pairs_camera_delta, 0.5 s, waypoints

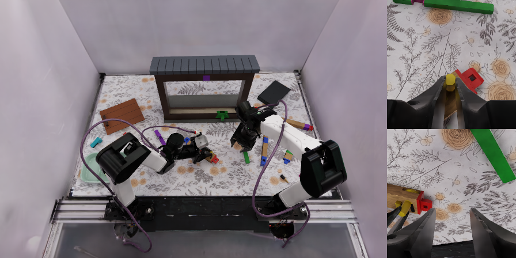R 190 74 953, -6 33 94, 84 52 -13, 40. L 73 102 980, 94 -9 33, 26 82 -51, 12. Camera 949, -2 -51 -86

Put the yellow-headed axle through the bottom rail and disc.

R: position x=+0 y=+0 z=+0 rotation rx=+0.0 ry=+0.1 rz=+0.0 grip=+1 | L: position x=+2 y=+2 z=+2 rotation rx=+0.7 ry=+16.0 rz=+28.6 grip=-12
